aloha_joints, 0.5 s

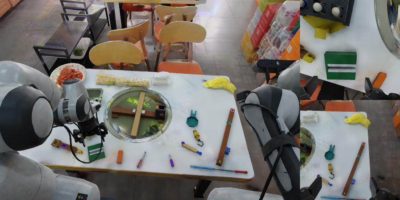R joints -5 -63 -6 -159 -1 124 -10, 350 -335 400, 48 0 -88, 2 -100 1, 89. L joints -6 -8 13 -161 -4 137 -10, 297 303 75, -25 -11 -96, 36 -93 2, 89. Camera -120 -2 952, 63 5 -78, 8 -100 0
[-0.096, -0.139, 0.233, -2.802, -0.066, 2.388, -0.183, 0.99, -0.088, -1.100, -0.106, -2.779, -0.023, 2.162, -0.171, 0.99]

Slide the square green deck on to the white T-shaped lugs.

[-0.093, -0.141, 0.232, -2.836, -0.034, 2.426, -0.218, 1.00, -0.088, -1.100, -0.106, -2.779, -0.023, 2.162, -0.171, 1.00]
